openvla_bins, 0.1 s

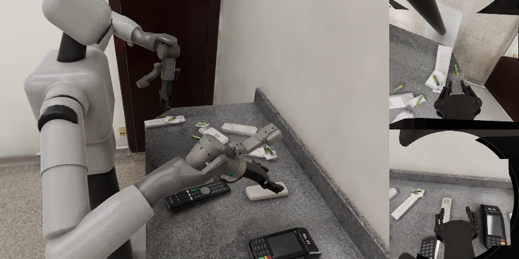R 219 140 769, 77 33 55, 33 53 -78, 70. L -136 -102 1240, -13 86 50, -54 -48 69, 27. Camera 666, 1 -83 -56

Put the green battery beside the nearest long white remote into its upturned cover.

128 128 128 128 128 128 246 121 133 128 128 127 127 79
